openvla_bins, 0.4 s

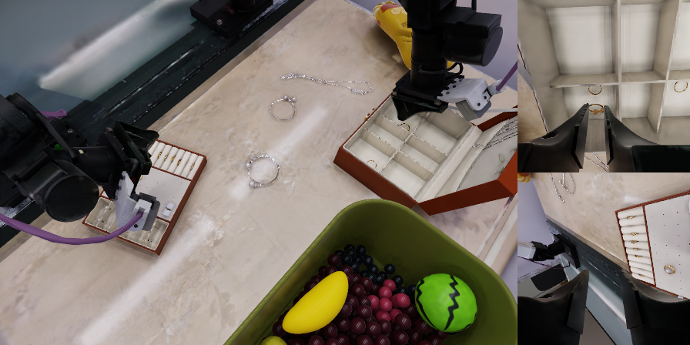R -184 -41 577, 64 -9 76, -46 75 48, 39. L 309 -122 702, 29 66 69, -72 63 -30, 19. Camera 622, 0 -45 -89

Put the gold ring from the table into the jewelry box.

128 128 128 128 128 128 116 128 127 129 128 127 128 43
